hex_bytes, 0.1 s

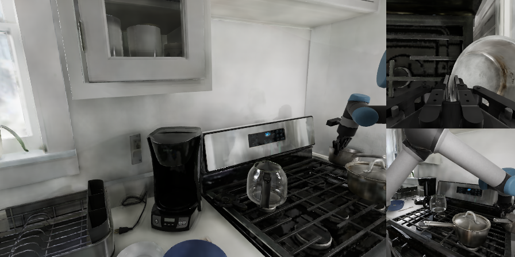R 727 373 1022, -8 97 24, 89 -5 46, 7. Camera 497, -1 21 98, 100 4 0

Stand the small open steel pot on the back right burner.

8137F77B8800800800FF1
